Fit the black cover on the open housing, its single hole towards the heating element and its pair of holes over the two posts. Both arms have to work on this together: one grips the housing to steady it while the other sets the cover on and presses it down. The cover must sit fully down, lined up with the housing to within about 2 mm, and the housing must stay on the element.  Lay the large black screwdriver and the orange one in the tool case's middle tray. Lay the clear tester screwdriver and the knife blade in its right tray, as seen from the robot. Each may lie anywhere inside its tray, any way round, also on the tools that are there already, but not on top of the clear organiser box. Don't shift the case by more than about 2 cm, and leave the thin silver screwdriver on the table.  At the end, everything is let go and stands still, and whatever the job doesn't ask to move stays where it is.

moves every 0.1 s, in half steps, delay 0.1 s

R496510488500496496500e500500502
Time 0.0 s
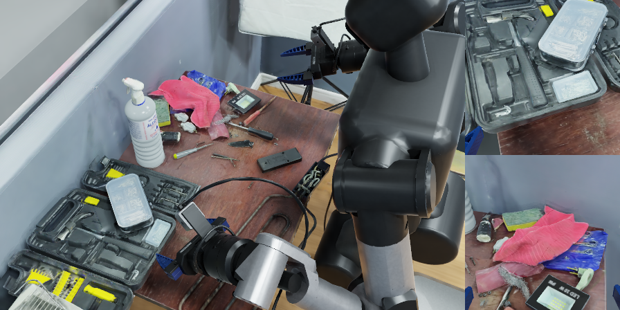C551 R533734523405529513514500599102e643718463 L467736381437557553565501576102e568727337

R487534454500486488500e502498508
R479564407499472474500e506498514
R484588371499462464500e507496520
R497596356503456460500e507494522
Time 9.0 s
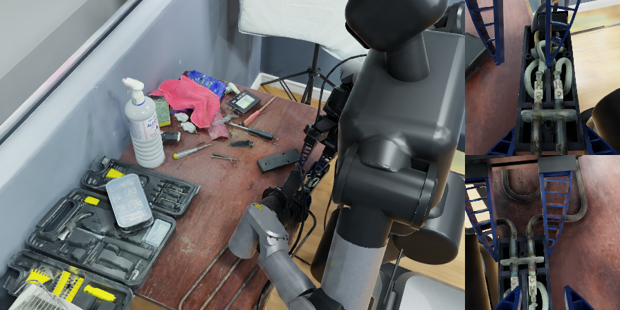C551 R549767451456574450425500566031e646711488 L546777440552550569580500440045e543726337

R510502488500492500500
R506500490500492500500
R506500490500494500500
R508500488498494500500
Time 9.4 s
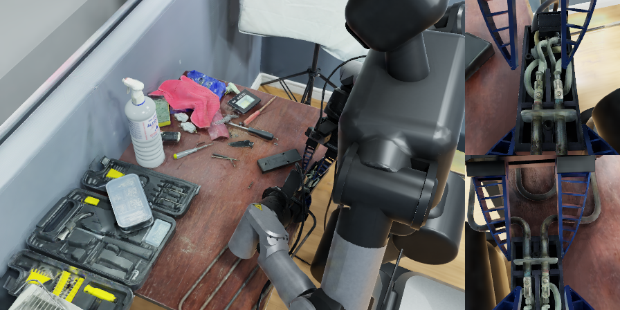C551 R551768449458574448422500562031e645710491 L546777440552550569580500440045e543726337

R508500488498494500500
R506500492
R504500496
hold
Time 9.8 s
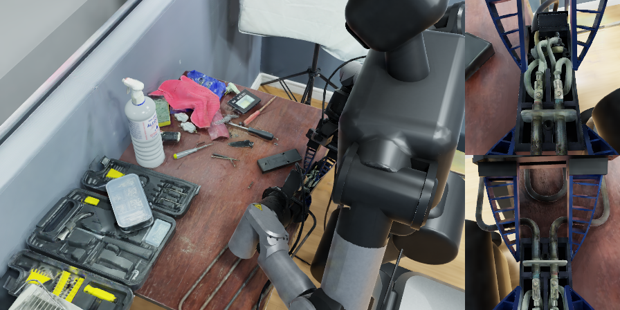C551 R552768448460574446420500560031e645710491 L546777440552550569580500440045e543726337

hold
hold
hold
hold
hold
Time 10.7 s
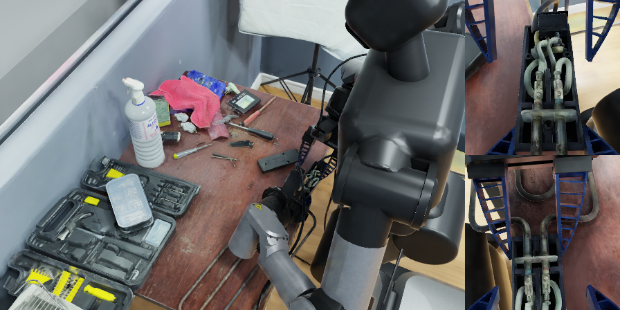C551 R551766451456574449425501566069e647709491 L546777440552550569580500440045e543726337

R470482563502536500507
R470490561502534500500
R472504557502532500500
R476510549502528502500
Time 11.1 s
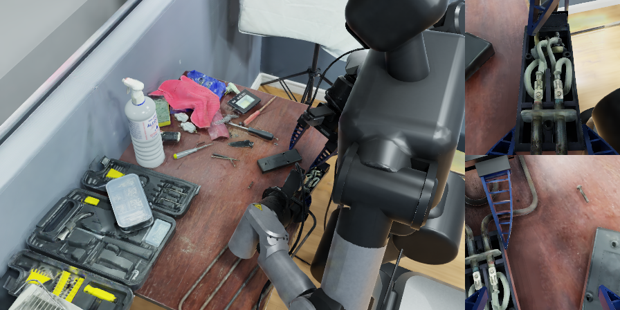C551 R545763462446574461442501582081e649709487 L546777440552550569580500440045e543726337

R483514541502524500500
R487514534500518500500
R487512528500514500500
R491510524502512500500
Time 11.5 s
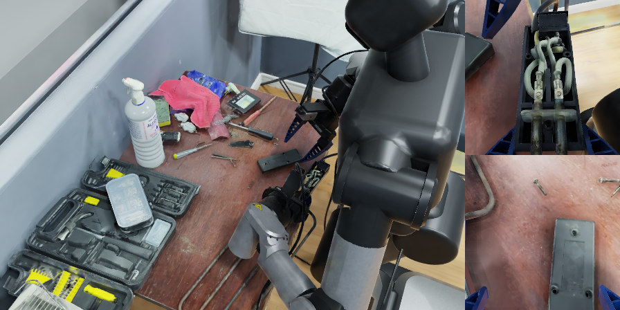C551 R542766469440574469455501589081e649711482 L546777440552550569580500440045e543726337

R491508520502510500500
R493506516500508500500
R493506516502508500500
R493504516502508500500
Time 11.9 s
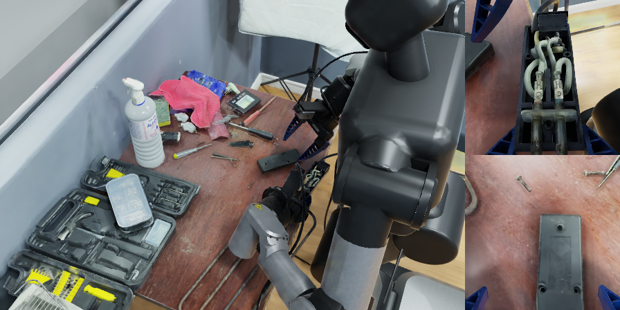C551 R541767472439574473460501592081e648711480 L546777440552550569580500440045e543726337

R494504512500506500500
R494506514502506500500
R494504512
R496502508
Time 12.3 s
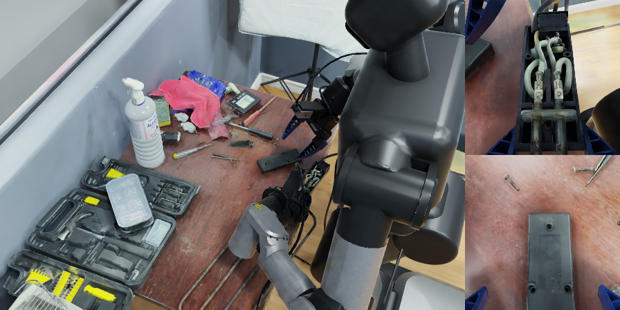C551 R540768474438574475463501593081e648712479 L546777440552550569580500440045e543726337

R498500504
R498500504
R498500504
R498500504
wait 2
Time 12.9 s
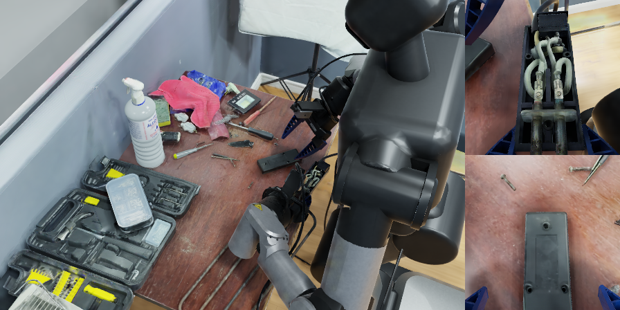C551 R540768474438574476464500593081e648712479 L546777440552550569580500440045e543726337

hold
R492506498500500500496
R482512493
R480516489498500500492
R480518489498500500494
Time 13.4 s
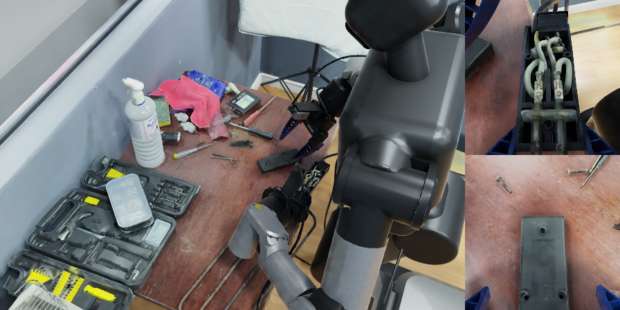C551 R538769474437574476464500593078e646714479 L546777440552550569580500440045e543726337

R480518491500500500492
R480518489500498500495
R482520489500498500494
R484522491
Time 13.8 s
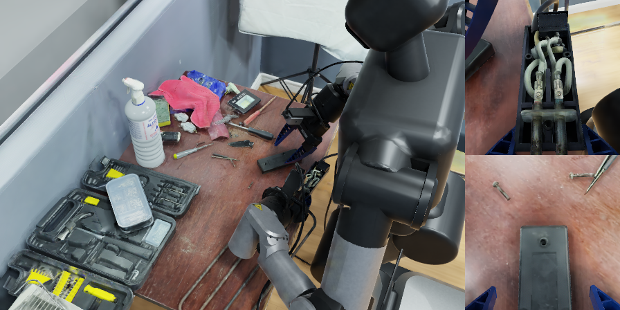C551 R534773472437574476464500593067e642717478 L546777440552550569580500440045e543726337

R490522492498500500495
R496520496
R498518496
R498510494
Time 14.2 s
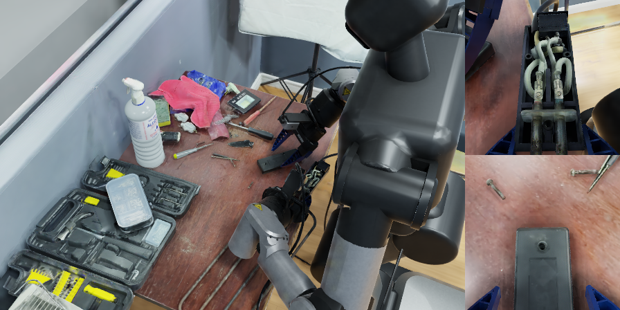C551 R532778472437574476465500594062e640719477 L546777440552550569580500440045e543726337

R500508496
R500510498
R500512496
R500510494
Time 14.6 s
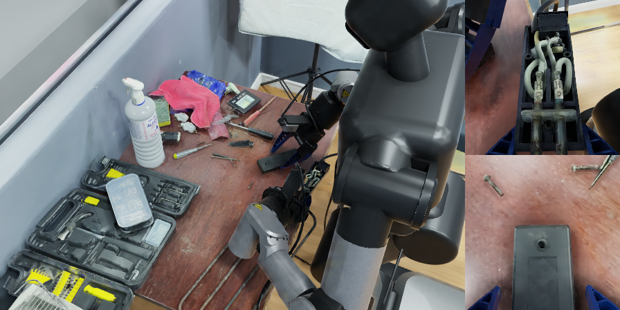C551 R532779472437574476465500594062e640719477 L546777440552550569580500440045e543726337

R500510496
R500508496
R500504496500498500468
R500500496500498500468
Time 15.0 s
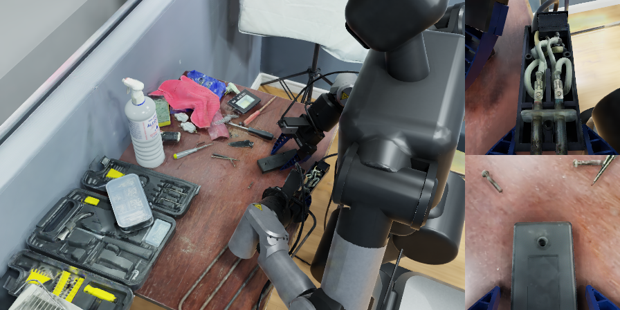C551 R532781472437574476465500594062e640719477 L546777440552550569580500440045e543726337

R500500496500500500481
R500500496500500500486
R500500496500500500486
R502500498500500500486
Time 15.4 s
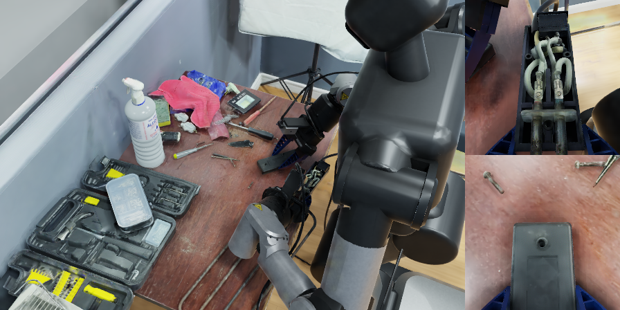C551 R531781471437574476464500593045e639719476 L546777440552550569580500440045e543726337

hold
hold
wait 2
R500472500
R500442500
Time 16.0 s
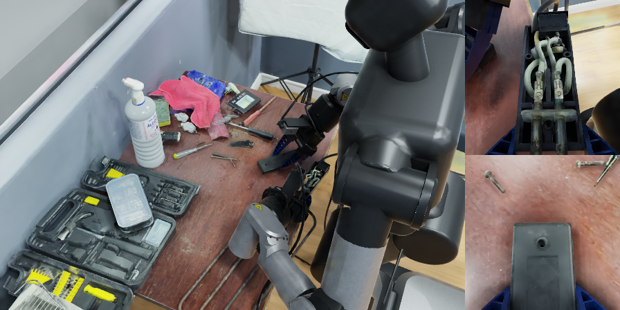C551 R532780471438574476464501593045e640719477 L546777440552550569580500440045e543726337

R517430485502484502490
R535436465502470502490
R548460452500464500490
R548480448500464500490
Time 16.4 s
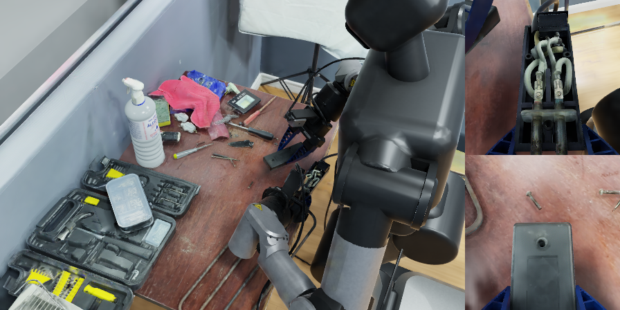C551 R536768465441574467452500588045e642716481 L546777440552550569580500440045e543726337

R535494463500476498490
R533498463500478498490
R535498459500474500490
R535500459498474500490
